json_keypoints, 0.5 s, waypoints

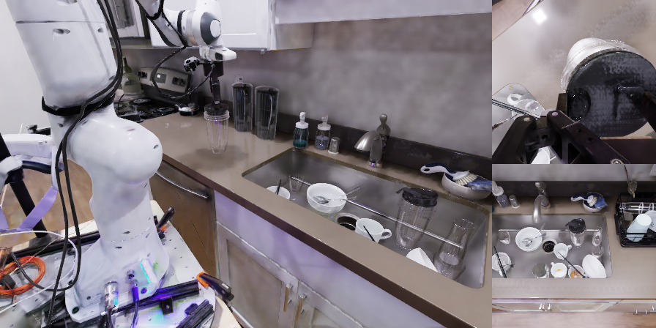R 436 338 242, 5 5 -100, 43 90 6, 74. Camera -31 -491 469, 53 72 -46, 80 -60 -1
{"arm": {"points": [431.0, 332.3, 361.9, 416.2, 295.4, 239.3, 456.7, 380.2, 245.0]}}

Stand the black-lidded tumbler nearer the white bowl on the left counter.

{"arm": {"points": [412.5, 454.9, 359.9, 406.2, 434.8, 238.7, 431.4, 483.5, 241.7]}}
